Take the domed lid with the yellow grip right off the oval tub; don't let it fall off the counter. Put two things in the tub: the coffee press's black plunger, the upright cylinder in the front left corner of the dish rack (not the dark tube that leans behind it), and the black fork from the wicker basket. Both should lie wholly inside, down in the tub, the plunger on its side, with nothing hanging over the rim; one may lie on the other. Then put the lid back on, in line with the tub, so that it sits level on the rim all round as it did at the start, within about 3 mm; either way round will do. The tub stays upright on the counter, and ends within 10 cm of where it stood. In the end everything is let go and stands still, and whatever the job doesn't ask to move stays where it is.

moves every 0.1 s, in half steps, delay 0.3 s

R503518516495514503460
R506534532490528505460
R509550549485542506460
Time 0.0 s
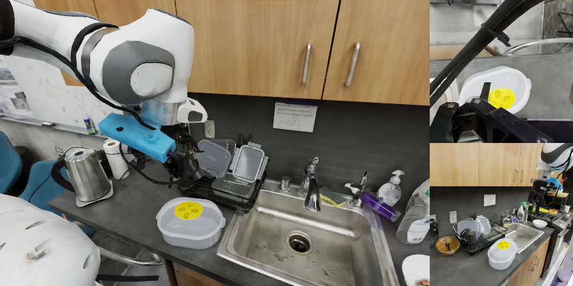C528 R457580353473596506413473541089e410495250

R512562559483548507468
R514566561480550508477
R515566562480550508486
R517564563480552508495
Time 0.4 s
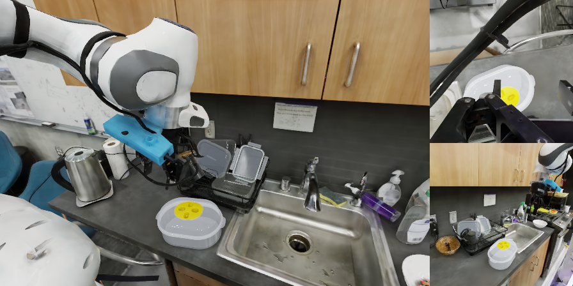C528 R458583357472596507419472552063e412492254

R519558563479552506500
R521556564479552506500
R521556566481552506500
R521556566480552508500
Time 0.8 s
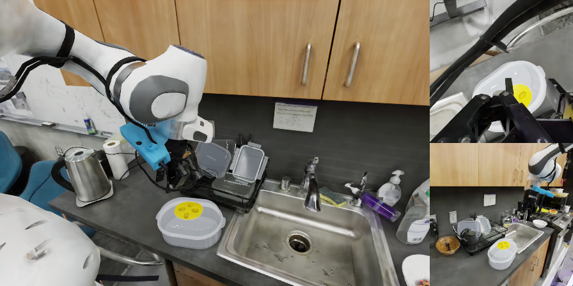C528 R458593364469595506436474572044e418485267

R521558566480552508500
R522560568480552508500
R521560570480552508500
R519560569480550508500
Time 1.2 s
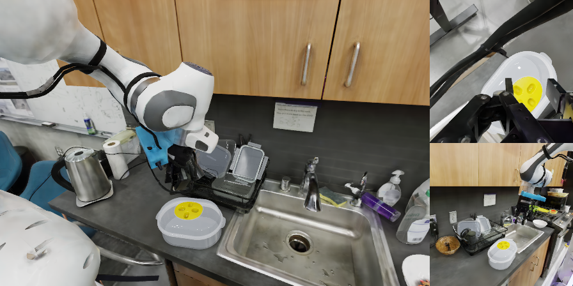C528 R460602372467594506457479588044e424481281

R519562569481550506500
R517564571481550506500
R514566572481552506500
R513574570483548507500
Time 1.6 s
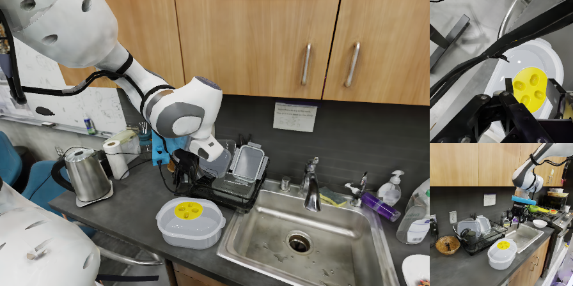C528 R462610380464593506481486597044e430479295

R511574563483542507500
R510570554485536506500
R510562541491526503500
R506552532496516501500
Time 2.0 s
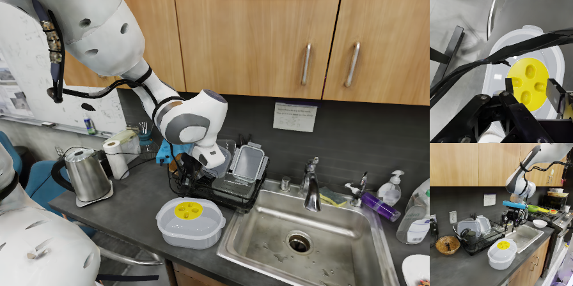C528 R464619388462592507505494600044e436481309

R503542524498510499500
R501534521498506499500
R500526519
R501522517
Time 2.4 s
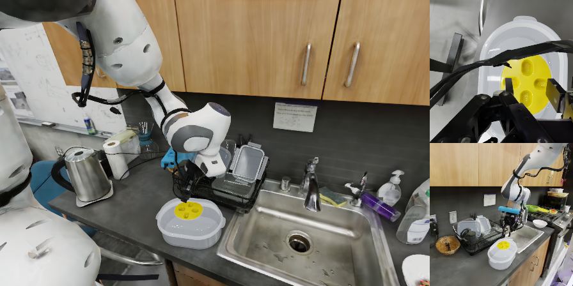C528 R465629392461592507516500599044e441484319

R501520517
R501520517503504499500
R501520517
R499516515
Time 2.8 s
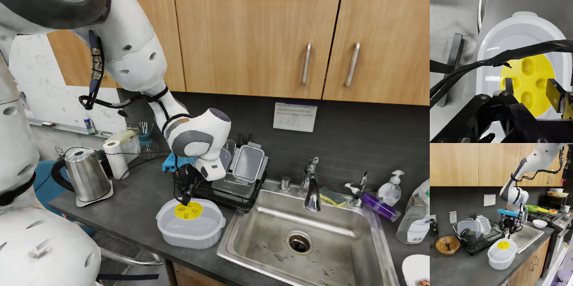C528 R465633392461592506518501598044e443485323

R500510513
R502506513
R502502513
R501500515
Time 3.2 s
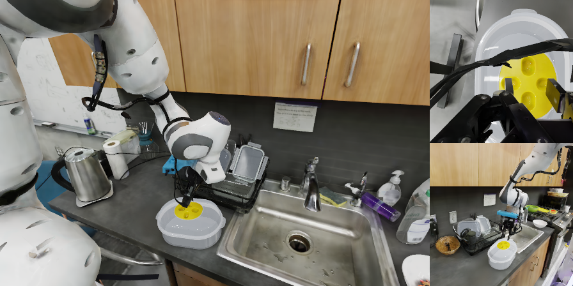C528 R465635392462592506520502598044e443486325

R500500513
R501502511
R500502506
R501502504
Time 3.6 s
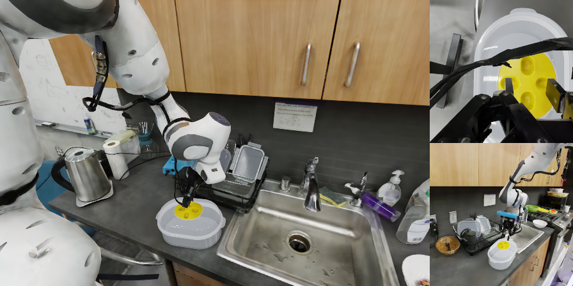C528 R465636393462592507520501598044e443486326

hold
hold
hold
hold
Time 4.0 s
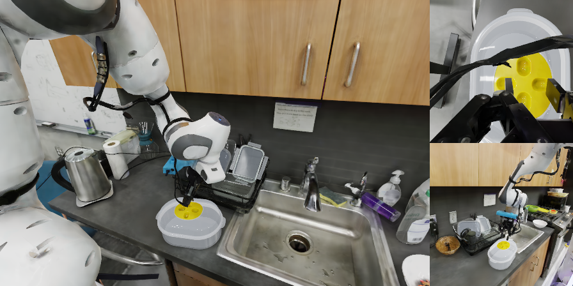C528 R465636394462592508520500598044e444487326

hold
R498516499
R496530499
R496540499
R496538499499498502500
R498534499
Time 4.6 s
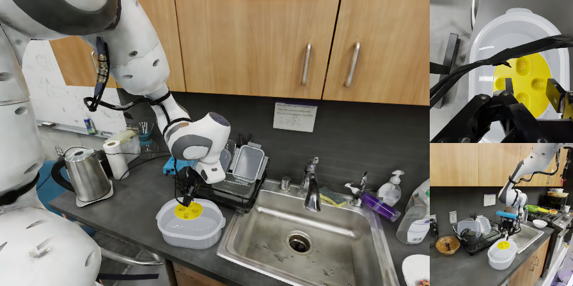C528 R465636394462592508520500598044e444487327

R501528503
R503524503
R503518503
R501518503
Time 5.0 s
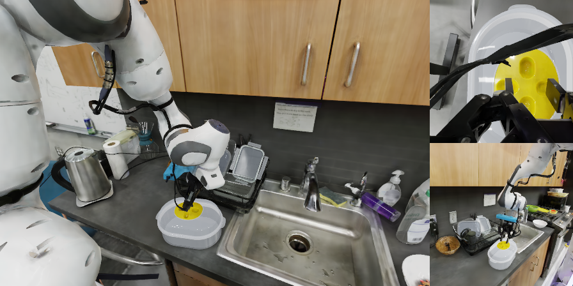C528 R464642394461592508519500598044e445489331

R502518501
R502516501
R502512501
R504506501
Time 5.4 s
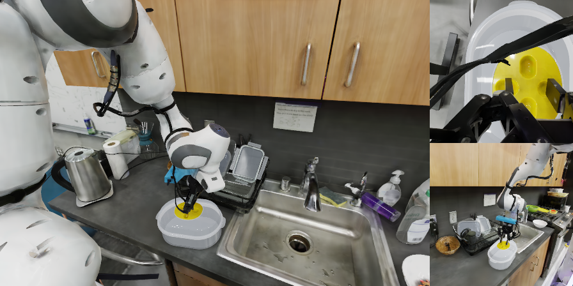C528 R464645394461592508519500598044e446491333

R504502501
hold
hold
hold
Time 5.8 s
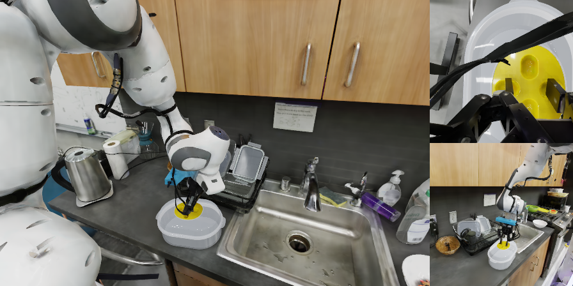C528 R464647394461592507519500598044e447492335

hold
hold
hold
hold
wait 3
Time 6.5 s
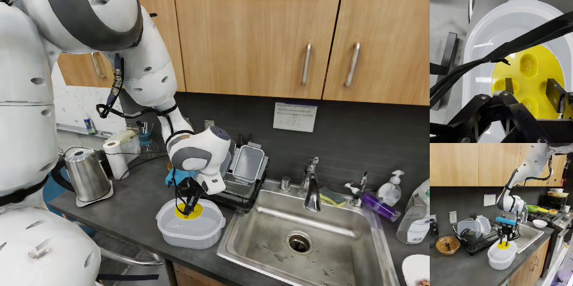C528 R465647395461592508519500598044e447492335

hold
R500500500498500499460
R500500500498500499460
R501500498498500499460
R499500497498500499468
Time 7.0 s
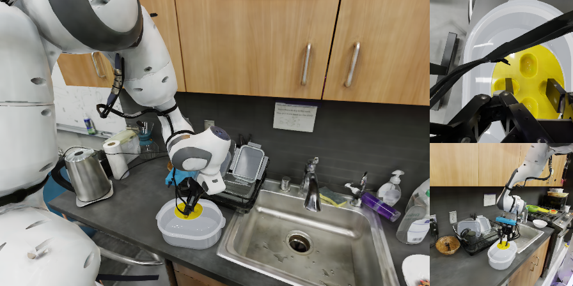C528 R465647395461592508519500598043e447492335

R499500497498500499477
R499500497498500499477
R499500497498500499477
hold
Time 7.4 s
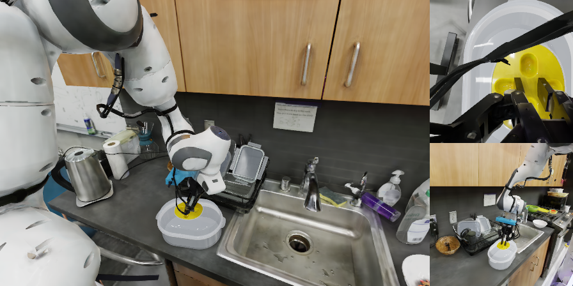C528 R465647395461592508519500598024e447492335

hold
hold
hold
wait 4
R497472495
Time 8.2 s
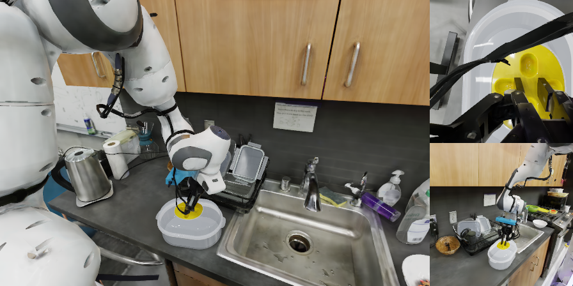C528 R465647395461592507519500598024e447492335

R497444495
R473432504502494501490
R446422516504488501490
R445432514503488503490
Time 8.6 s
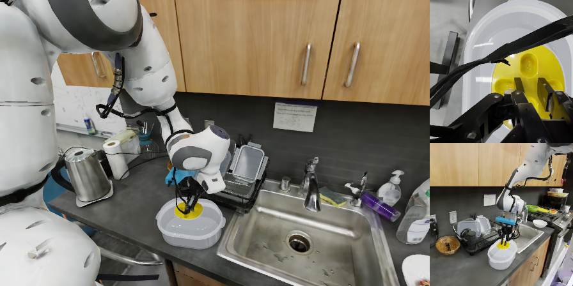C528 R465646395462592506519501598024e447491334

R429450519503486503490
R420470524503484503490
R410482530501482503490
R427488524501484503490
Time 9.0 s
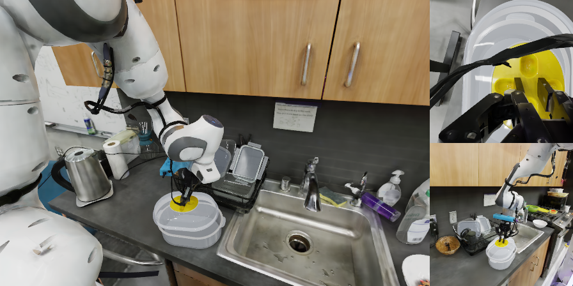C528 R460639398462593505514501599024e443489331

R429490529501484503490
R431492536501482503490
R426494545502482501490
R438496541501484503490
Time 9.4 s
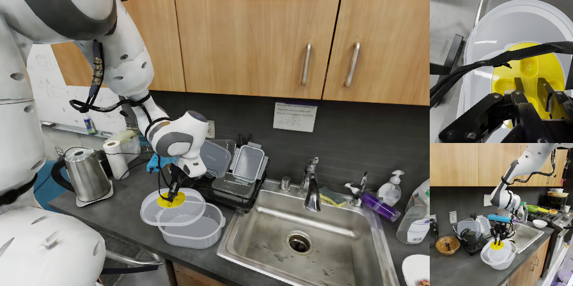C528 R447638401462592501505501600024e440488331

R433500543501484503490
R433502545501484503490
R424504551501482503490
R437502545501484503490
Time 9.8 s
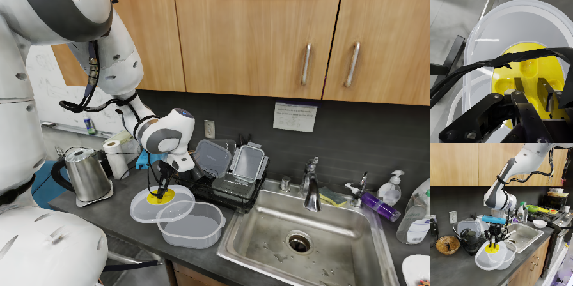C528 R437637405462592498496501600024e437488333

R434504546501484503490
R429504548501482503490
R422504552501480503490
R434502546501484503490
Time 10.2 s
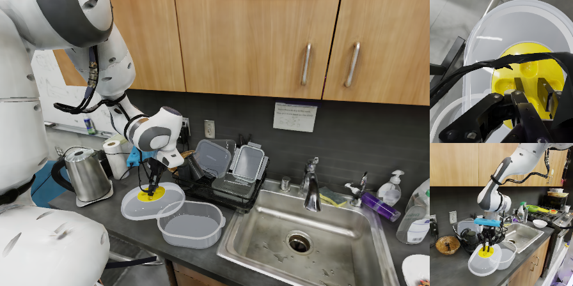C528 R426638411462592494487501599024e434490336

R435516544501486504490
R437528545501484504490
R434538546499484504490
R451560539499488504490
